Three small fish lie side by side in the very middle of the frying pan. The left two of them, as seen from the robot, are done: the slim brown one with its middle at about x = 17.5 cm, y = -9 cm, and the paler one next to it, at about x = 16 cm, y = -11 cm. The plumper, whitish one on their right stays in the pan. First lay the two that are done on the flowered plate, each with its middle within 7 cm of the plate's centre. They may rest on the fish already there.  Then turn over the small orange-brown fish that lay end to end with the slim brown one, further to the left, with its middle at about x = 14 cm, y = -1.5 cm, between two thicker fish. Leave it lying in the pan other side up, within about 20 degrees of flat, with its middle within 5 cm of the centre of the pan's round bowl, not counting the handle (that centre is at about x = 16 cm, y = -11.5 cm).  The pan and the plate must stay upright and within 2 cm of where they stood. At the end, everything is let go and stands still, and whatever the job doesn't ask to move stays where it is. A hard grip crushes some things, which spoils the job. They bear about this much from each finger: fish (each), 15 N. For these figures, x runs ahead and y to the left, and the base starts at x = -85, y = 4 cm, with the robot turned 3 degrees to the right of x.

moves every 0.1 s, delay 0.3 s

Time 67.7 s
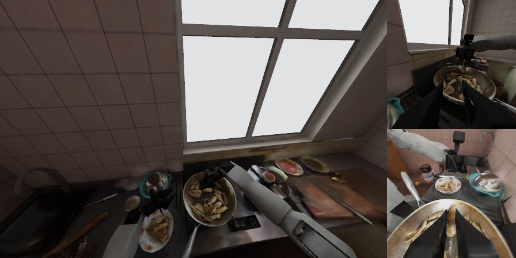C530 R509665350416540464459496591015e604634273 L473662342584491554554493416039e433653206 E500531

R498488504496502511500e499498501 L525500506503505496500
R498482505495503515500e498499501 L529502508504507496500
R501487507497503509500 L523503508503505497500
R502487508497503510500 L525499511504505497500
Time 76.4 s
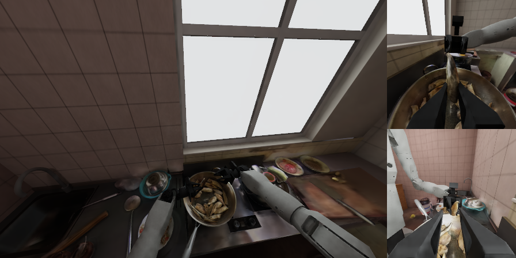C530 R535649357406485469468499595035e614628274 L515667354594508534534497406020e445655229 E500531

R530491505 L502503502497500511500
R517493505 L502503503497500511500
R504498501 L503509504495499515500
R498500499 L504511504495499518500
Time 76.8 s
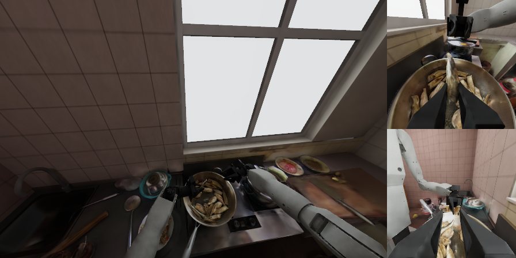C530 R546647358406485468468499595035e620625274 L516671354591526533535496406020e441654231 E500531

R497500498e505492504 L505508506495499517500
R498500498e507490504 L504508506495499517500
R502498501 L504508507495499517500
R504494504 L504507506495499517500
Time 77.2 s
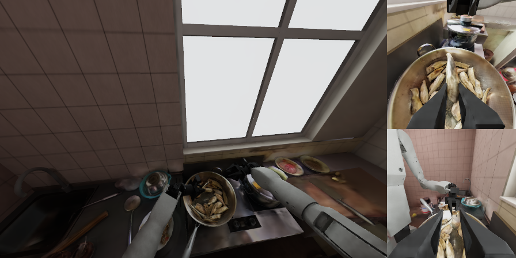C530 R549646360406485469469499595035e622623275 L518676355582548530537496407020e439653235 E500531

R501498501 L504508507495499517500
R499502498 L503510507495499517500
R498502498e506491504 L502512506494499517500
Re506490504 L500516505494499517500
